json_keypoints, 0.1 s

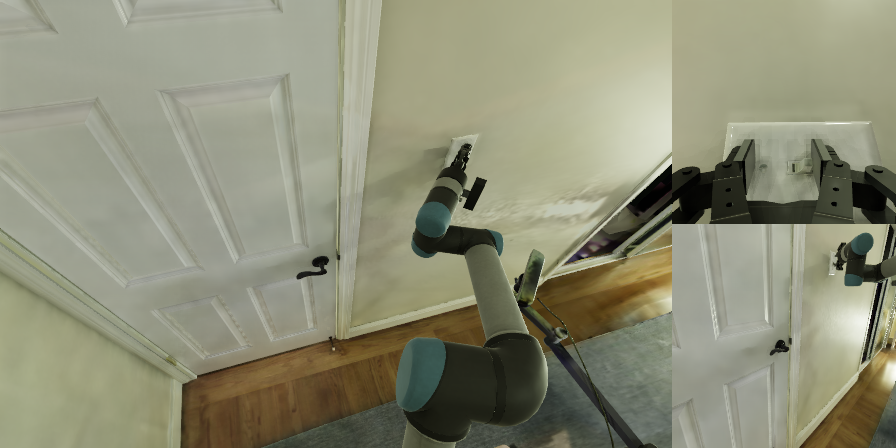R 777 -370 524, 66 -75 -1, -2 0 -100, 40. Camera 217 218 1117, 59 -21 -78, -33 -94 0
{"arm": {"points": [698.2, -279.5, 525.5, 777.5, -370.0, 553.9, 776.6, -369.7, 493.8]}}

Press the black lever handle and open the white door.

{"arm": {"points": [686.0, -271.2, 539.4, 765.0, -361.6, 569.3, 764.8, -361.7, 509.3]}}
